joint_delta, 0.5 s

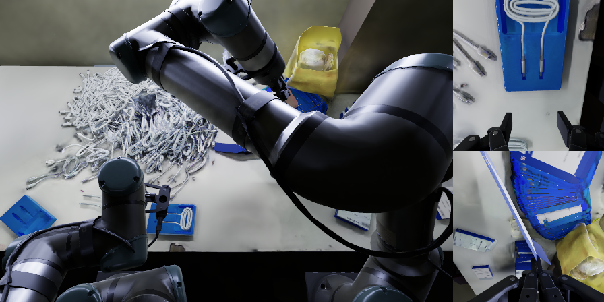R joints -43 -124 -62 -283 -61 135, 504 -143 287, 17 -52 -83, 98 15 10, 1. L joints -78 -62 -154 -52 103 104, 234 276 60, -3 21 -98, -100 2 4, 64. Camera 87 13 757, 46 0 -89, 1 -100 0

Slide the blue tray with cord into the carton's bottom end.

R494478534451483498499 L500500500500500500499
